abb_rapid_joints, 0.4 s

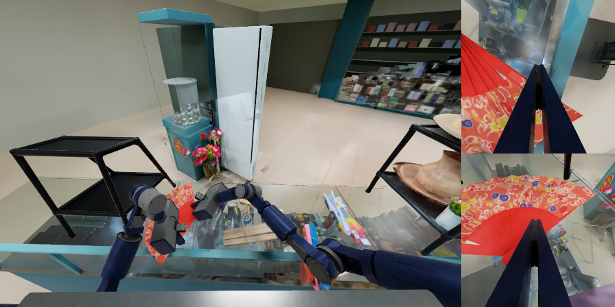R joints -55 111 65 -48 33 51 -48, 566 169 35, 29 69 -66, 92 -39 0, 0. L joints -99 -107 122 -116 2 125 47, 414 195 16, 3 -19 -98, -98 -18 0, 0. Torso joints 646. Base. Camera 111 0 658, 82 0 -58, -1 -100 0
T_ROB_R: MoveAbsJ [-55.0,110.9,65.2,-47.8,32.6,50.7,-48.1], vmax, fine, tool0;
T_ROB_R: g_MoveTo 0.0;
T_ROB_L: MoveAbsJ [-98.9,-106.7,121.9,-115.8,1.5,124.8,46.9], vmax, fine, tool0;
T_ROB_L: g_MoveTo 0.0;
Set_torso [646.0];
Set_base [0.0,0.0,0.0];

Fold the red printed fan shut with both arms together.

T_ROB_R: MoveAbsJ [-54.3,111.0,65.0,-47.1,31.9,51.3,-47.7], vmax, fine, tool0;
T_ROB_L: MoveAbsJ [-101.3,-104.9,121.3,-113.5,0.5,125.3,49.1], vmax, fine, tool0;
Set_base [-0.1,-0.1,0.0];
